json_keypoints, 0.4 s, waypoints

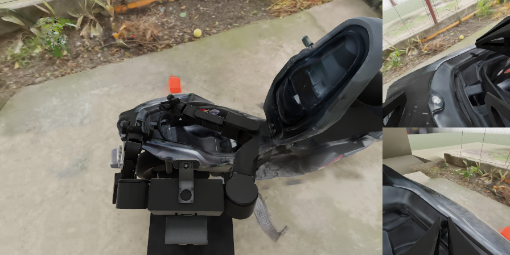R 517 157 1006, 43 87 -22, 90 -45 0, 9. L 376 250 1046, 93 2 -36, -9 -95 -29, 99. Camera -168 -41 2066, 46 3 -89, 3 -100 -2
{"right": {"points": [465.1, 52.4, 1032.4, 504.5, 163.5, 1006.1, 530.1, 150.8, 1006.1]}, "left": {"points": [263.6, 248.1, 1089.4, 370.0, 193.2, 1029.3, 381.3, 306.7, 1063.6]}}

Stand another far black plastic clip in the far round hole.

{"right": {"points": [464.0, 57.0, 1027.0, 504.4, 167.2, 999.3, 526.3, 156.5, 999.3]}}
